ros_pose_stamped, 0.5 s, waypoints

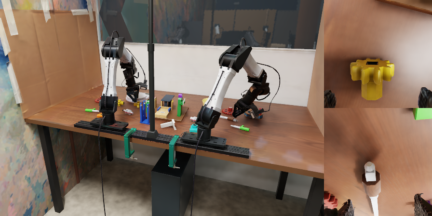R 333 -374 58, 13 45 -88, -94 34 3, 47. L 350 263 65, 7 -23 -97, -96 -29 0, 72. Camera -982 -405 575, 88 32 -36, 34 -94 0
right_pose: {position: {x: 0.3332, y: -0.3735, z: 0.0578}, orientation: {x: -0.553, y: 0.797, z: 0.153, w: 0.188}}
right_gripper: {position: 0.0471}
left_pose: {position: {x: 0.3502, y: 0.2633, z: 0.0653}, orientation: {x: 0.796, y: -0.593, z: 0.099, w: 0.073}}
left_gripper: {position: 0.0720}

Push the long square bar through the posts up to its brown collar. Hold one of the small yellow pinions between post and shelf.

right_pose: {position: {x: 0.3423, y: -0.3714, z: 0.0592}, orientation: {x: -0.550, y: 0.798, z: 0.151, w: 0.193}}
right_gripper: {position: 0.0465}
left_pose: {position: {x: 0.3522, y: 0.2620, z: 0.0652}, orientation: {x: 0.795, y: -0.594, z: 0.101, w: 0.074}}
left_gripper: {position: 0.0711}
